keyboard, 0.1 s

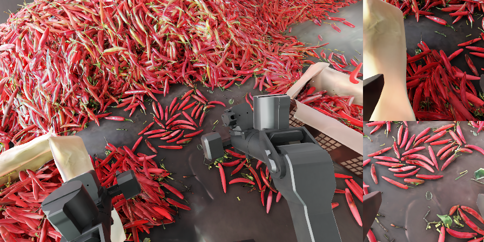R 123 420 246, -27 72 64, 93 3 36, 86. L -214 462 116, -35 62 70, 89 0 45, 86. Camera 753, 0 83 56, 100 0 0

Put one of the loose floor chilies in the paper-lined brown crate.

R> d13 r9 s1 k1 e1
